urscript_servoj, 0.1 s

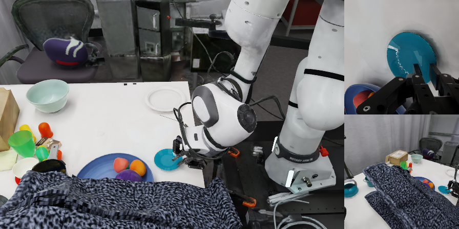R joints -17 2 15 -163 -128 157 68, 361 -28 35, 46 -32 -83, -70 45 -56, 19. Camera 402 586 779, -2 -75 -66, -100 3 0
servoj([-0.2923, 0.0287, 0.2593, -2.8377, -2.2407, 2.7435, 1.1827])
rq_move(199)

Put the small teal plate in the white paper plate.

servoj([-0.2947, -0.0314, 0.2581, -2.8816, -2.3014, 2.7887, 1.2180])
rq_move(197)
